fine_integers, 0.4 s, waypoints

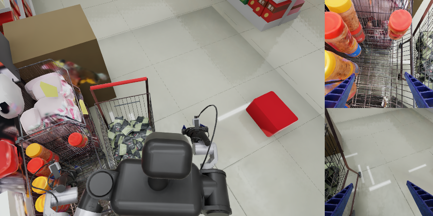R 442 -210 237, 80 14 -58, 18 -98 0, 103. L 95 510 289, 54 39 -75, 59 -81 0, 98. Camera -95 -5 1421, 49 0 -87, 4 -100 2
44218,-20998,23713,-27093,-2379,-14013,10340,9501,50978,28891,-26129,-8501,-9963,9833

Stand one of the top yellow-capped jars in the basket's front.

44218,-20998,23713,-27093,-2379,-14013,10340,542,56264,30005,-23547,-13860,-7449,9730
